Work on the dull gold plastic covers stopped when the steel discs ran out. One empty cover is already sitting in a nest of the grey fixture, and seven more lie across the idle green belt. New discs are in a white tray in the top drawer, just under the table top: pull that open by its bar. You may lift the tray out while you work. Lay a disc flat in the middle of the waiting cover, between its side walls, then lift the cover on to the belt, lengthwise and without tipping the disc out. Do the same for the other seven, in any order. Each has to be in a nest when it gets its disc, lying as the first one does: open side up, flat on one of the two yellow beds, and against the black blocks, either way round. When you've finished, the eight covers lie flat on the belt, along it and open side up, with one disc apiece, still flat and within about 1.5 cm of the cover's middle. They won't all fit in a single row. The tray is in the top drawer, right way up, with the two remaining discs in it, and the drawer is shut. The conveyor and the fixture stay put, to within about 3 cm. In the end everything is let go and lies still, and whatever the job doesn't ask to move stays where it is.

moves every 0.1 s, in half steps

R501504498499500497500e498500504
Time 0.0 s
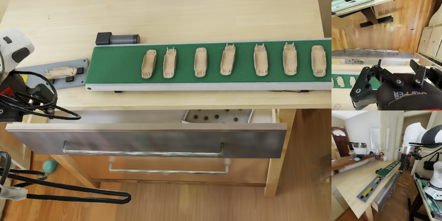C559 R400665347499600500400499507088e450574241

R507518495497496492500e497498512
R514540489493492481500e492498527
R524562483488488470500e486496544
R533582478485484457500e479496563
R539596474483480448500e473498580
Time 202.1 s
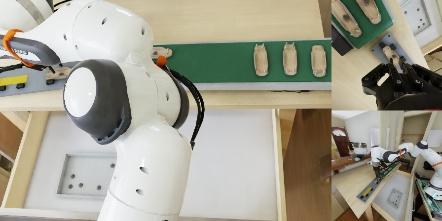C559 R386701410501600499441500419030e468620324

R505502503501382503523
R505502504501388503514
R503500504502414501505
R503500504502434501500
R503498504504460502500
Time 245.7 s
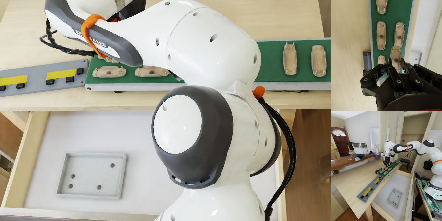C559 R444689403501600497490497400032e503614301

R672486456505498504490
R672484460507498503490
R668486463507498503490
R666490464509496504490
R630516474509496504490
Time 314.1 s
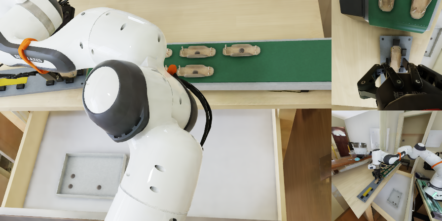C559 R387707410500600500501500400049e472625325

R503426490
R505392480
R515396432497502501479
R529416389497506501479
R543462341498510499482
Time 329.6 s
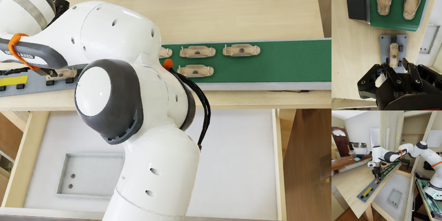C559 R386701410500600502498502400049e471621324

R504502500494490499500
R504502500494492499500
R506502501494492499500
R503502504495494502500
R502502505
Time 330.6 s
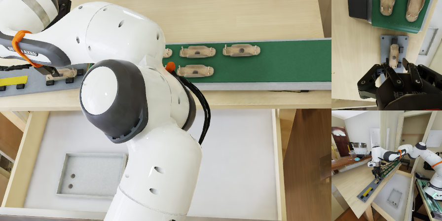C559 R387701410499600499502499400049e471623325

hold
hold
hold
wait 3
R503514499
R501530498501502498500
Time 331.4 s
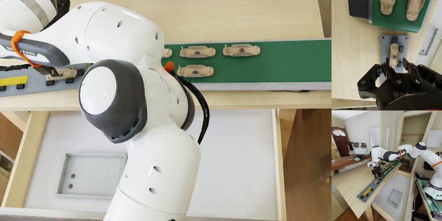C559 R387701410499600499502499400049e471623325

R501540498
R499548497
R495538497
R492526498
R489514499505504504500
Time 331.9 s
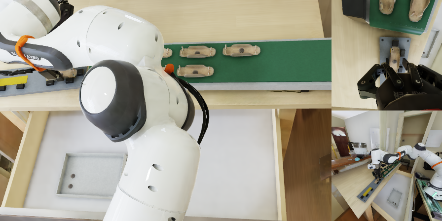C559 R388707410502600498503498400049e471625326

R489508499505504504500
R492506498
R497506496
R502504496502502501467
R504500497500500500467
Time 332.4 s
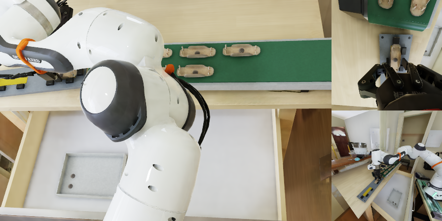C559 R386708409500600500501500400041e471625326

R505498498500500500470
R504498500500500500480
R504498497500500500483
R504498497500500500483
R504498497500500500483
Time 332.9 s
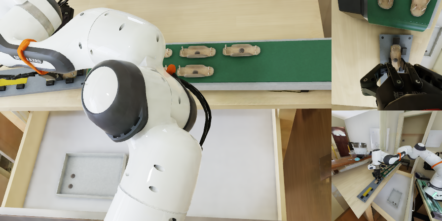C559 R386708410499600500501500400033e471625326

R504498497
R504498497
R504498497
R503498499
R502480501
R498460504
R505412503
R512370499
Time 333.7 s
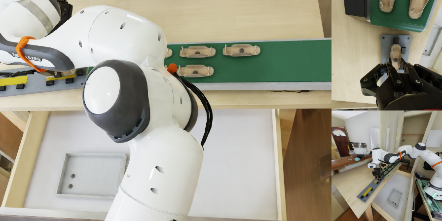C559 R387703410499600502501502400033e473623324

R551368491
R589382485496502498490
R637426477
R668466469494500499490
R685494462493498501490
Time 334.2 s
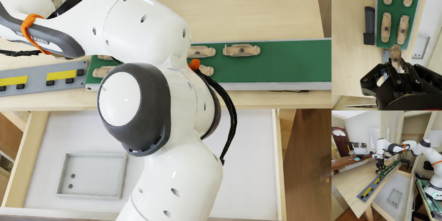C559 R408686409501600502496502400033e484615315

R684502458494498504490
R676500456496498505490
R668496459497498505490
R661492464499496506490
R661490470501496507490
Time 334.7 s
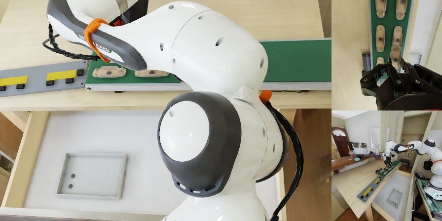C559 R446688401503600499492499400033e504613298

R661490475501496507490
R662490478503496508490
R662488482503496508490
R661488484504496506490
R662488487505496507490
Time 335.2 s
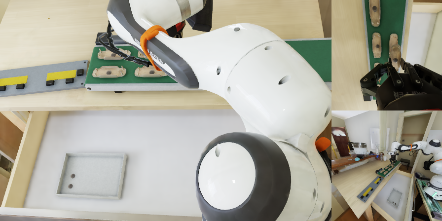C559 R482688394503600498489498401033e515612282

R663488487505496507490
R664494490505496507490
R665498495505498507490
R631522505505496507490
R598548514505496509490
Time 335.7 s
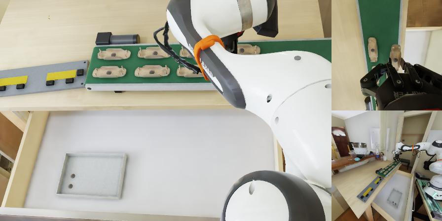C559 R513690388503600498486498401033e521614270

R551556522503494508490
R518554531505492507490
R503530535505492507490
R496512536506492505490
R497498534506492505490
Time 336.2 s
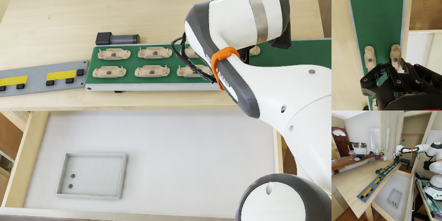C559 R517699387501600497486498401033e524619270

R501494531507494503490
R501494529505494503490
R501494529505494503490
R501500525505494504490
R501508521503496504490
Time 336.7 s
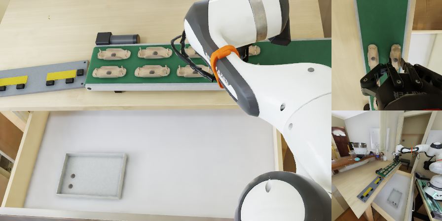C559 R517698390501600499488500401033e524619271

R502516514
R503520508
R501516507
R502508505
R502504505
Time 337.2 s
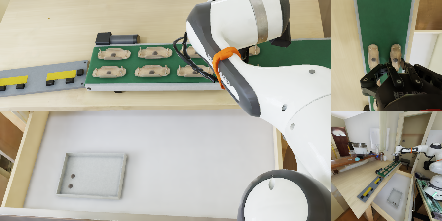C559 R517700390500600500489500401033e524621271

R502502505
R502502505
R502502505
R503502504
hold
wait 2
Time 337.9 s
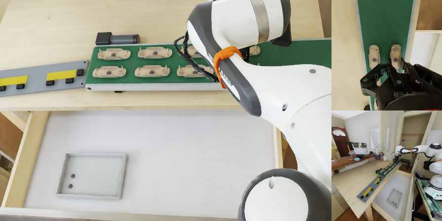C559 R517700391500600500489500401033e524621272

hold
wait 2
R500498500500500500515
R500498500500500500515
R500498500500500500515
R500500500500500500507
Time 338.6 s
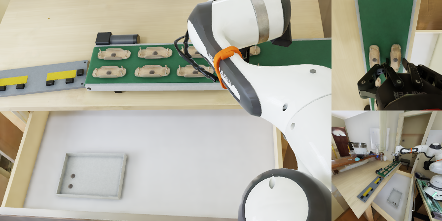C559 R517700391500600500489500401048e524621272

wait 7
R500480500
R500460500
R482430496
R463408489502500501500
R408420469503500499460
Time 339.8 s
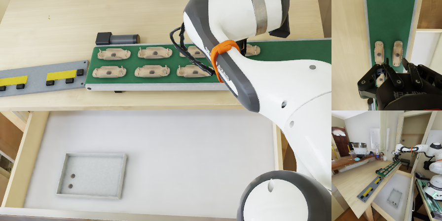C559 R515694394499600503490503401048e524620272

R365440453505502498460
R328470438507504495460
R311492432510506494465
R307506430512506494475
R314510431512508493485
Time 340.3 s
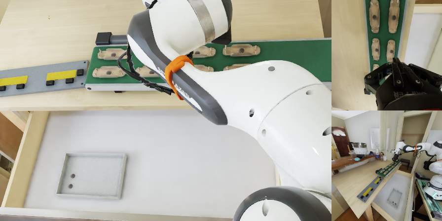C559 R481686389497599512493512401003e522615268

R319510433515508492494
R323510439516508490500
R325510440518508491500
R326510443518508491500
R327512435519508489500
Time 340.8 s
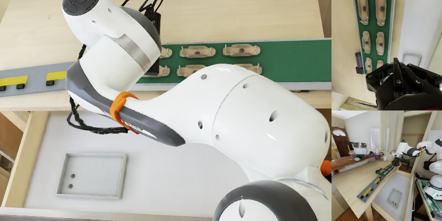C559 R444686381497597523493522403001e517609271

R331512428520508490500
R338514416523510489500
R345516408525510490500
R355520395525510490500
R362524385527510491500
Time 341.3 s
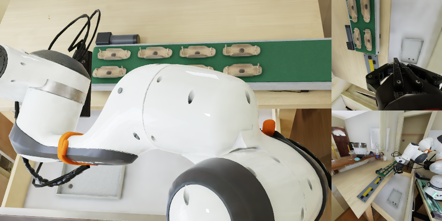C559 R409687365499593536493535407001e507600277

R372528374528510491500
R380530367531510491500
R388532358531508491500
R395532354531508491500
R399532354532510493500
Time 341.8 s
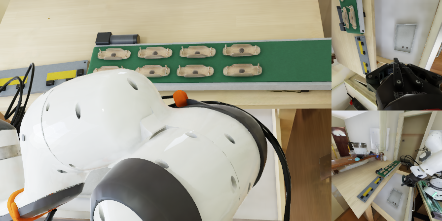C559 R385689341500587549494549413001e493589280

R404532358535510492500
R406532359535512492500
R407534360534514490500
R407542365534514490500
R403548374537514491500
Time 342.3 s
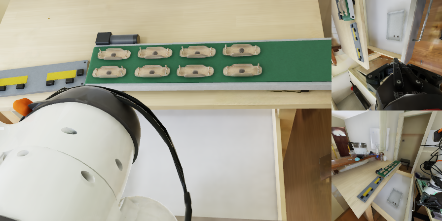C559 R361694307500578563496563422001e461577273

R415584399536514490500
R427618421533514491500
R454664462525514494500
R477692498520514496500
R496710522515514496500
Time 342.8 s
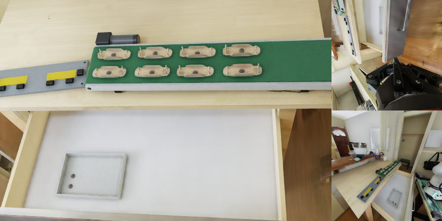C559 R350713291502571571497571429001e427577248

R504714533512512497500
R509696546510512498500
R510678558509512500500
R509632560506510501500
R508594557505510503500
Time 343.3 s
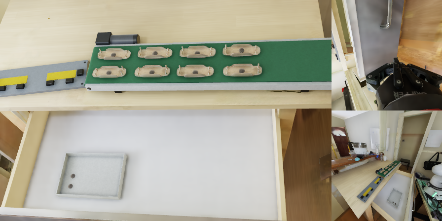C559 R350746297505568573497574432001e398598230

R507556541504508502500
R508530526503508504500
R510518516501506503500
R513512511500506504500
R515512510501508503500
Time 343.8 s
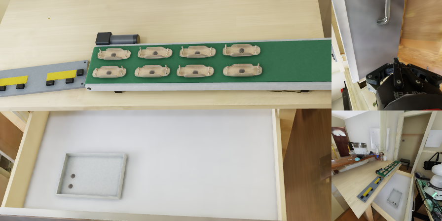C559 R349750300505567574497574433001e393604228

R517512510501508503500
R517512510501506503500
R514508509
R509504504
R505502498
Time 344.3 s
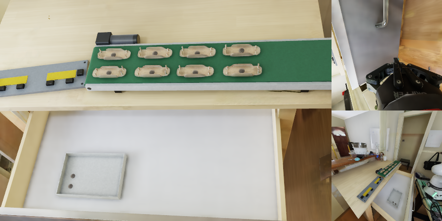C559 R351752302506567574494574433001e392604230

R502500496
hold
hold
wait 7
R503496517
R505496531
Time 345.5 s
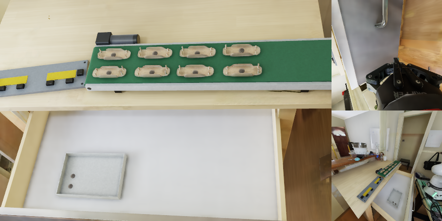C559 R351751302506567574494575434001e392604230

R506496543
R506500547
R505506545
R504508542
R504510551
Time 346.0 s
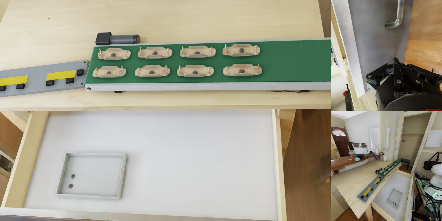C559 R352750310506566575494575434001e391605232

R504510562
R506508594
R509506629
R512506656
R513506672
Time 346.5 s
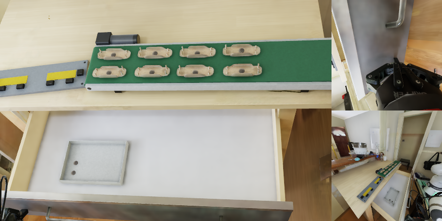C559 R353750324505568573494573432001e388607238

R515506678
R513506677
R511508672
R506508667
R505510665
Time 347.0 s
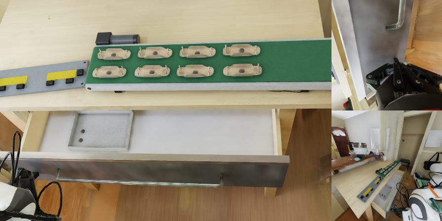C559 R357750352507568573493573432001e382615251

R505510665
R505510666
R505510666
R503510655
R501510640
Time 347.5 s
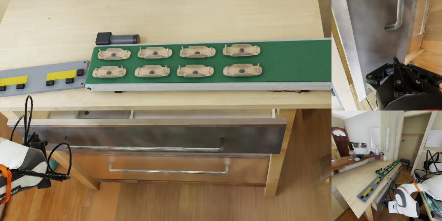C559 R360750378507567574491574433001e379623267

R498510610
R494510586
R490510566
R487510556
R487510549
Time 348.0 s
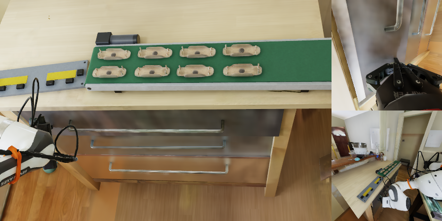C559 R361750391507567574492575434001e380627275

R487508549
R487508540
R486506533
R485506526
R485506522
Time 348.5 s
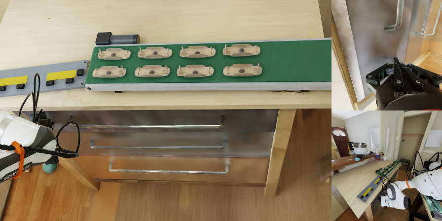C559 R361751394507567574493575434001e380628278

R486506520
R487506518
R488498501
R490490484
R489468439500500500540
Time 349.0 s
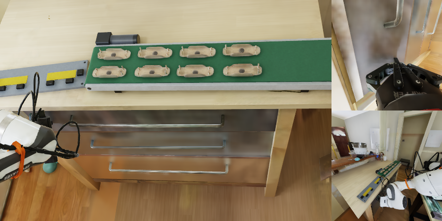C559 R360751394506567574493574433002e380628278

R488448396501500498540
R490432369501502498540
R499420358501502498540
R514428378501504498539
R527442402499506497530
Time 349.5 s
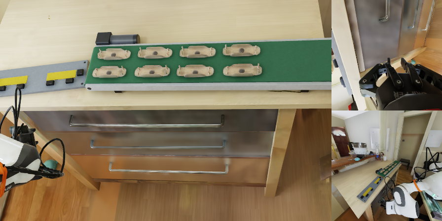C559 R353743378504566575494575434044e381619267

R536462435497506496521
R539476456497506496512
R535484468497504496500
R528488474
R524490474
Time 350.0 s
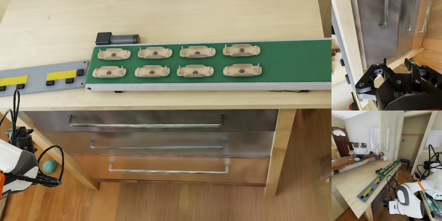C559 R355740374505567574494574433061e383613264

R521490475
R518490476
R514492480
R508494488
R504496495
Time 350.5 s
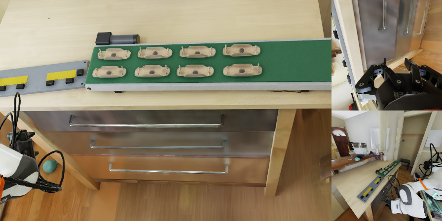C559 R357739371506567574494574433061e385610262

hold
R499500506
R497502505
R497502505
R497502505
R497502505
R497502505
R496504505
R496504505
R496504505
R496504505
R496504503
R496504503
